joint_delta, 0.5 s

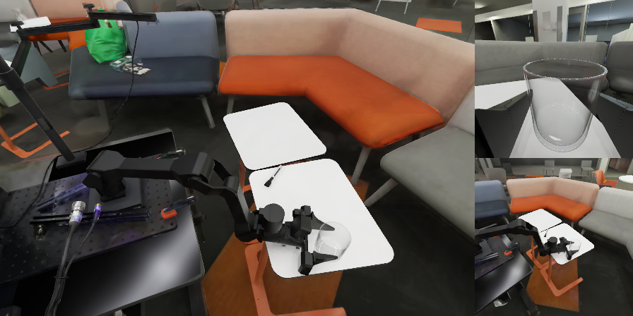R joints -31 174 95 76 0 0, 541 -320 46, 86 -50 -5, -51 -86 0, 79. Camera 214 -534 700, 21 68 -70, 94 -34 -4

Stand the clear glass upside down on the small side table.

R501497498502500498491
